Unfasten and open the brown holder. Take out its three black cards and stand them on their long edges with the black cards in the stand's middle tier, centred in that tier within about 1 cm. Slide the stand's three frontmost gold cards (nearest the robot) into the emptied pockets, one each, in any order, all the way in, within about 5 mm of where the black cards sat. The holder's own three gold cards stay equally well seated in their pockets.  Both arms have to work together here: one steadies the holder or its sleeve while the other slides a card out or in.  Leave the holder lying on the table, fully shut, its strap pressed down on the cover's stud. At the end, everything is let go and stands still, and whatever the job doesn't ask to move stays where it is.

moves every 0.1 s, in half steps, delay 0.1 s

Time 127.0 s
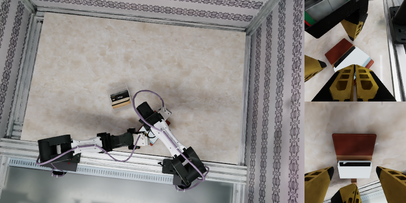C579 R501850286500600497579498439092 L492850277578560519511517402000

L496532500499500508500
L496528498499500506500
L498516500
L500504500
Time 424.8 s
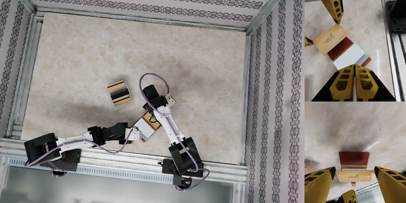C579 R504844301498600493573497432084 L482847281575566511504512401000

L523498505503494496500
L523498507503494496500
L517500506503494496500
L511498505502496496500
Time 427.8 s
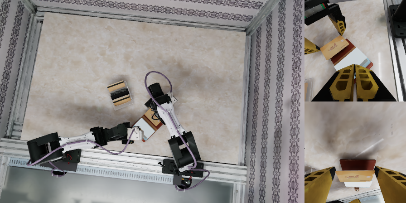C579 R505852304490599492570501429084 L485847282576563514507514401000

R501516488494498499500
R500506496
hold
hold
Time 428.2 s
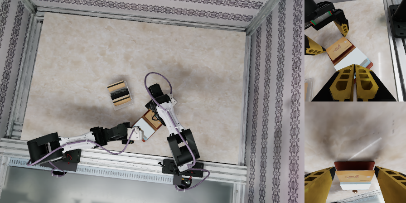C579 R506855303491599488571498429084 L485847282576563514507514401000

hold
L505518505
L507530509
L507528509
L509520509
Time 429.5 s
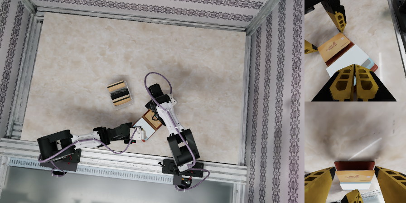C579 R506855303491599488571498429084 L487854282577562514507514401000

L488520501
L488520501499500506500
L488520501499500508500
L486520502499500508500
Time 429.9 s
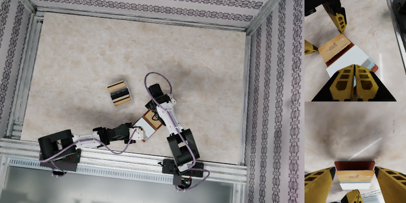C579 R506855303491599488571498429084 L487854283578561515507515401000

L486520502499500508500
L486520502499500508500
L488520501499500508500
L488520501499500508500
L486518502499500508500
L486518500497500508500
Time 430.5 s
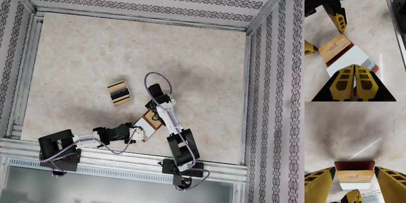C579 R506855303491599488571498429084 L488854283578560515507515401000

L486518500497500508500
L486518500497498508500
L488518499497498508500
L488516497497498508500
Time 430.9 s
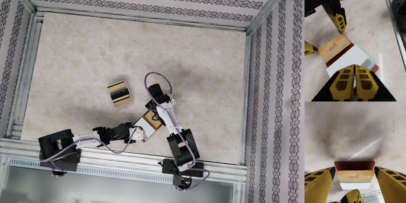C579 R506855303491599488571498429084 L488854283578560514506515401000

L490516497499498508500
L485516496499498506500
L483514492499498506500
L478516488499498506500
L476514487497498508500
L474514485497498508500
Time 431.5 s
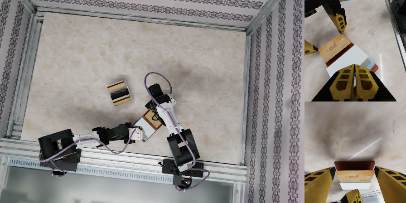C579 R506855303491599488571498429084 L487854283579559514506515401000

L474514481497498510500
L474514483497498510500
L476514487497498510500
L478512488497498510500
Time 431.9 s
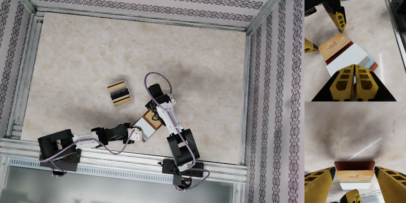C579 R506855303491599488571498429084 L486855282579559514507515401000

L478512488497498510500
L478512488497498510500
L478512488497498510500
L480512488497498510500
L478512488497498508500
R498498496502500498500 L478512488497498510500
R493498493503500496500 L478512488497498510500
R493496493505500493500 L480512488497498510500
R489492493509500493500 L480512488497498510500
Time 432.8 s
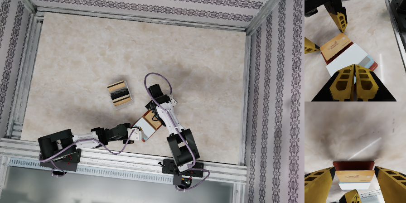C579 R506855301491599488571497430084 L486855282579559514507515401000

R490488497511502493500 L480512488497498510500
R487486493511504493500 L480512488497498510500
R489488495507504495500 L481512490497498510500
R489490495506506497500 L480512488497498510500
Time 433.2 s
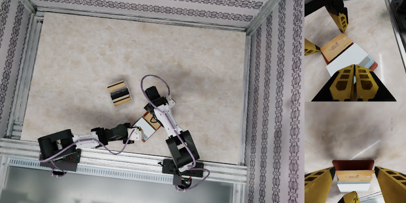C579 R505855301497600491572497431084 L486855282579559514507515401000

R489492495504506500500 L480512488497498510500
R489492495 L480512488497498510500
R489492495 L480512488497498510500
R489492495 L480512488497498510500
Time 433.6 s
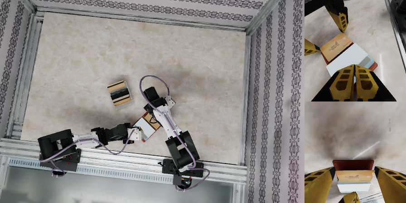C579 R505855301498600493572496430084 L486855282579559514507515401000

R489494495 L481512490497498510500
R489494495 L481512490497498510500
R490496497499502506500 L481512490497498510500
R490496497499500506500 L482512488497498510500
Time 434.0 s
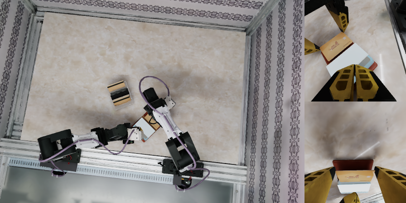C579 R505854301500600494570496429084 L486855282579559514507515401000

R490496497499500506500 L482512488497498510500
R490496497499500506500 L483512490497498510500
L483512490497498510500
R515502506 L483512490497498510500
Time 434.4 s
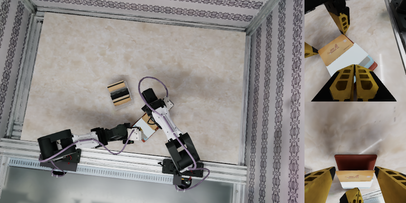C579 R502854299494600493570499429084 L486855282579559514506515401000

R517502508503498494500 L483512490497498510500
R517502508503498494500 L483512490497498510500
R519502510500500496500 L487502493497498510500
R524502513496500498500 L493492495497498510500
R522502513 L493492495497498510500
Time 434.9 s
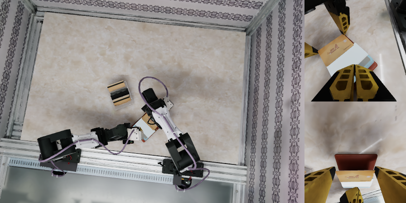C579 R502853300494600492570499428084 L486855282579560514507515401000

R515506508 L493490491499498508500
R505510505494498501500 L492488487
R503514506494498501500 L492494487
R503518506494498501500 L494498487
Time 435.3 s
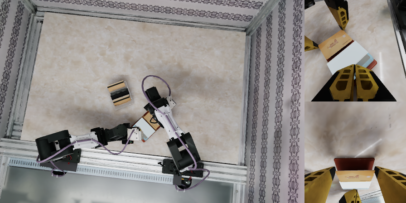C579 R505854301494599492569499428084 L484855282577562515507515401000

R500518504494498501500 L494504487
R498518504494498501500 L492508485
R498516504 L490514485
R498514504 L490518483
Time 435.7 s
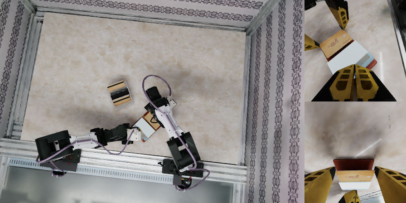C579 R505854301494599491569498428084 L484855282577562516507516402000

R498514504 L490518485
R499514506 L492518485
R499512506 L492518485495500505500
R497504508 L492518485495500505500
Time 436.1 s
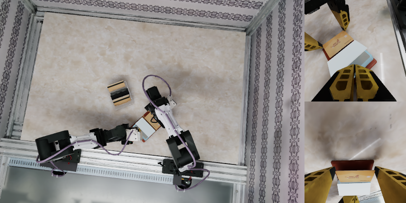C579 R506856300494599489569496428084 L484855282578561516508516402000

R495498509 L492518485495500505500
R495496511 L492518485495500507500
R497496508 L492518485495500507500
R497498506 L492518485495500507500
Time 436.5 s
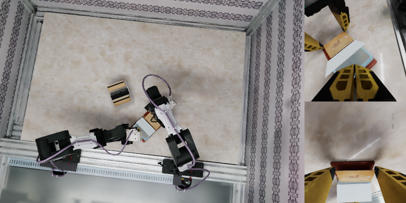C579 R505856301494599488570496429084 L484855282578560516508516402000

R498500504 L492518485495502507500
L492518485495502507500
L492518485495502507500
L492518485495502507500
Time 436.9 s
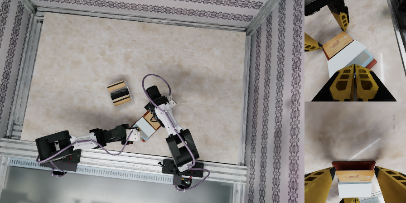C579 R505856301493599489570497429084 L484855282578560517508516402000

L492518485495502507500
L492518485495502507500
L494518485495502507500
R498500498 L492518485495502507500
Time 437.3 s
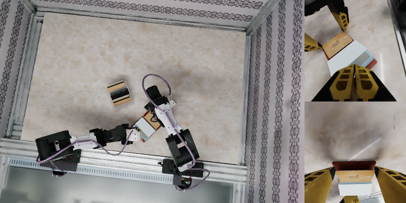C579 R505856301493599489570497429084 L484855282578560517509516402000

R495500495 L492518485495502507500
R493500493 L492518485497502506500
R491500491 L492518485497502506500
R491500489 L492518485497502506500
R488500487 L492518485495502507500
R488500485 L492518485495502507500
R488500483 L492518485495502507500
R492500485 L492518485495502507500
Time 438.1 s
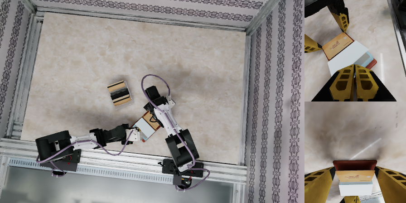C579 R504856301493599490570497429084 L484855282578560517509516402000

R494500485 L492518485495502507500
R494500485 L492518485495502507500
R494500485 L492518485495502507500
R494500485 L492518485495502507500
R494500487 L492518485495502507500
R494500487 L492518485495502507500
R494500487 L492518485495502507500
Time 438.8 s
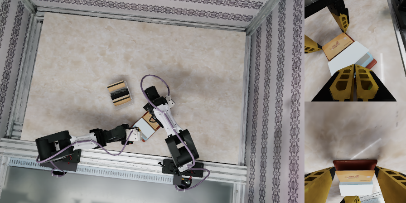C579 R504856301494599490570497429084 L484855282578560517509516402000

R494500487 L492518485495502507500
R494500487 L492518485495502507500
R499500492 L494506487495502507500
R506500497 L495496491495502507500
R510498503500500500500 L497484488495502507500
R515498508 L497472488495502507500
R515494508 L503466494497502504500
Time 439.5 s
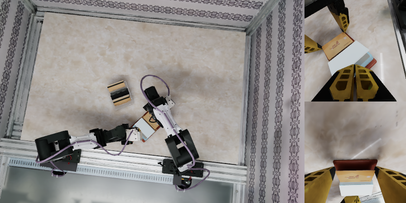C579 R504856301494599490570497428084 L483855282577562517508516402000

R513490507502498496500 L514460498
R513486507503500496500 L527460505
R513482507505500493500 L534462512499502492500
R513482507505500495500 L533468510501502490500
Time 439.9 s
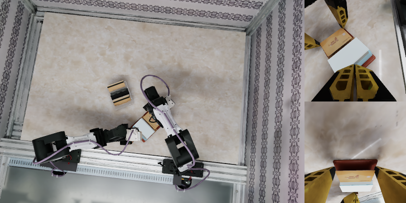C579 R504856301494599490570497428084 L482855281573567515508515401000

R513482507503500496500 L533478506501504490500
R513484507503500496500 L533484506501504488500
R515484506503500496500 L533490506501504488500
R515484506503500496500 L529490503501504488500
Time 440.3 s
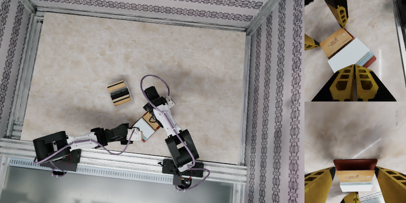C579 R504856301494599490570497428084 L483855282573567516508515401000

R513484507503500496500 L524496499501504490500
R513484505 L518502500501504492500
R508486503 L514506498499504494500
R504488502 L508512497
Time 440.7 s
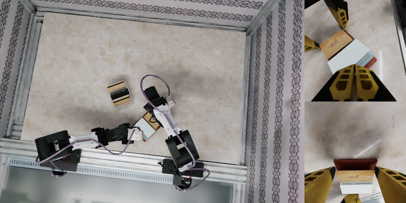C579 R504855301496600492570497428084 L484855282575565516508515401000

R500492500 L505512495
R500496500 L503512496
R502504496 L502512496
R502506496 L502512496
